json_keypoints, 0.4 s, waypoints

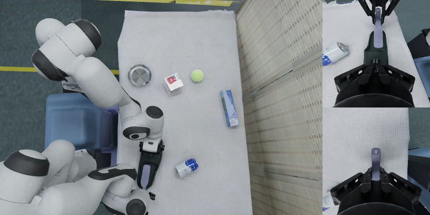R 326 -373 68, -1 0 -100, -99 16 1, 24. L 370 -180 81, -8 -50 -86, -99 16 0, 1. Camera 426 -173 1243, 0 19 -98, 100 -1 -1
{"right": {"points": [327.2, -372.9, 188.0, 347.4, -376.8, 67.7, 304.0, -369.8, 68.2]}, "left": {"points": [379.3, -120.5, 185.0, 359.2, -178.6, 81.4, 380.1, -182.0, 81.5]}}

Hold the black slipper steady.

{"right": {"points": [332.2, -368.4, 166.0, 366.2, -375.0, 45.9, 297.2, -363.7, 46.1]}, "left": {"points": [379.1, -119.8, 179.2, 358.4, -177.2, 75.3, 378.9, -180.6, 75.2]}}
